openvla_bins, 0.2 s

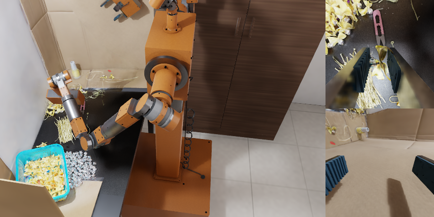R -282 -516 1522, -77 33 55, -62 -58 -52, 88. L -467 -16 1510, 5 34 94, 100 3 -7, 22. Camera 1196, 0 -68 -74

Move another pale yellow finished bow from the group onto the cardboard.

128 128 128 128 128 128 255 153 97 181 147 134 130 47
